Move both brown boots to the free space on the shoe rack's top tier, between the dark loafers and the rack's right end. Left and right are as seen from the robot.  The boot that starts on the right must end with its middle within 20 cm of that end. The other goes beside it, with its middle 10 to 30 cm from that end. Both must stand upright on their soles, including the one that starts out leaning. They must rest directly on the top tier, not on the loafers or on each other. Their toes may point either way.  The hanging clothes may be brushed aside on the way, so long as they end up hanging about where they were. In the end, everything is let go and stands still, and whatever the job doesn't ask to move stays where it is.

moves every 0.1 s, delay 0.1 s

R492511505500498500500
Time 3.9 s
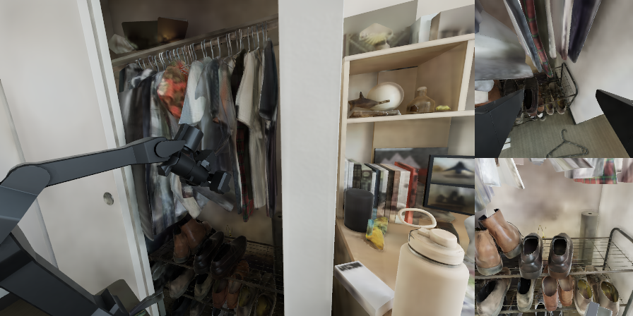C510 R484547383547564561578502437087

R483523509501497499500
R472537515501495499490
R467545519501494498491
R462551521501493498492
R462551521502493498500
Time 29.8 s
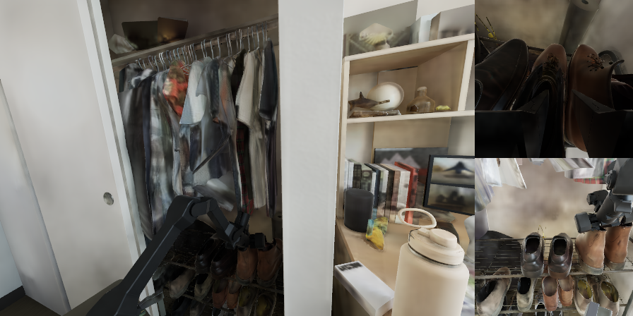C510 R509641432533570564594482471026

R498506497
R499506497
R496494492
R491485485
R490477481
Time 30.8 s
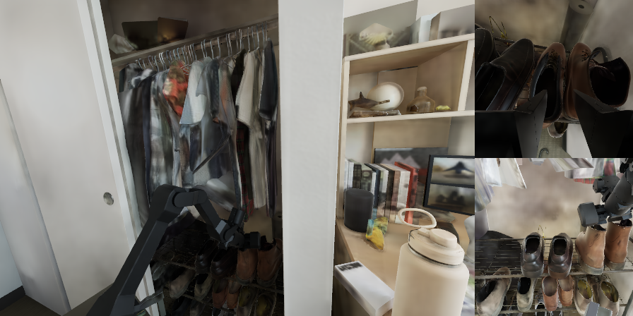C510 R502630418532569565594485470036

R477497449512502507521
R478496451513502507513
R483497462510501505514
R487497472507501504506
R493498487503500502500
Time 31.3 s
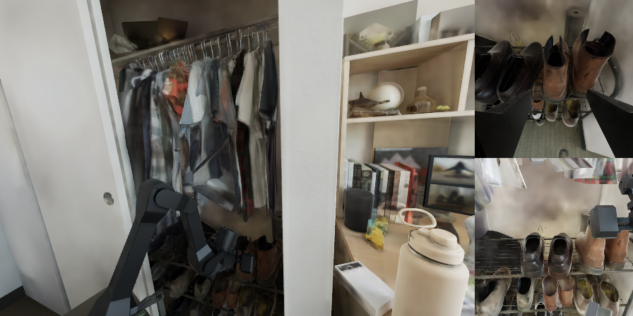C510 R492628396528559576594501465068

R498499495
hold
hold
hold
hold
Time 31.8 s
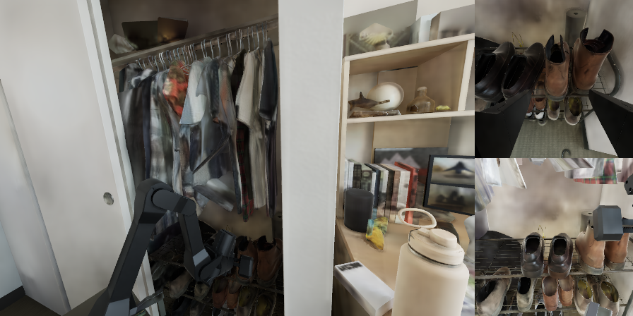C510 R491627394527558577594502465070

hold
hold
hold
hold
hold
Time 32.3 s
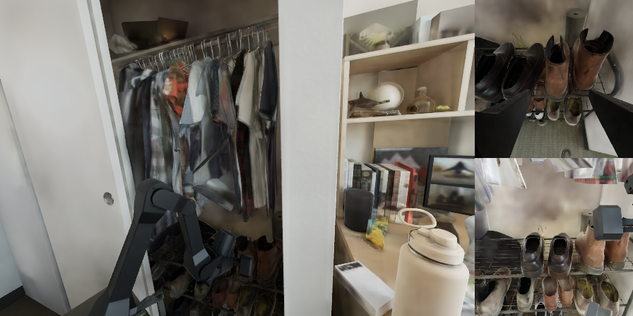C510 R491627394527558577594502465070

hold
hold
hold
hold
hold
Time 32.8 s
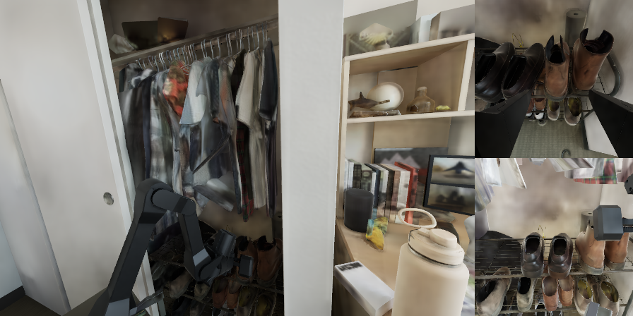C510 R491627394527558577594502465070

done
